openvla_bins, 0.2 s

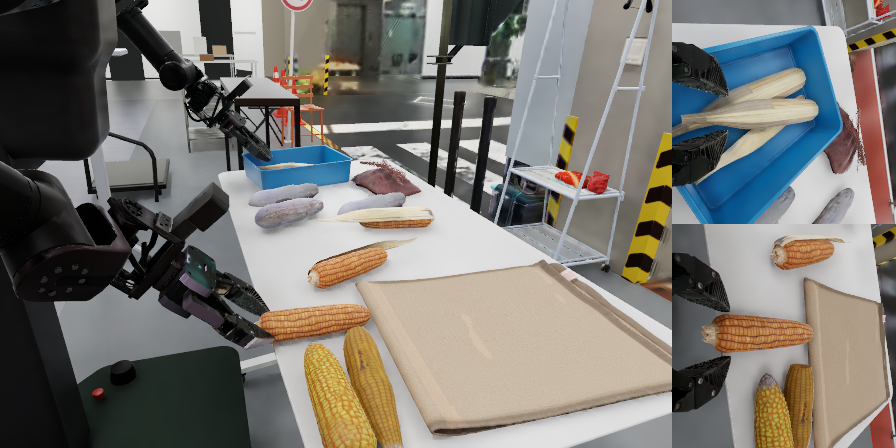R -100 153 665, 69 55 47, 22 46 -86, 53. L -205 -201 1369, 71 65 28, 0 40 -92, 41. Camera 426, 0 -92 -40

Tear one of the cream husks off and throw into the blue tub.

128 128 128 128 128 128 140 128 128 128 128 128 128 113
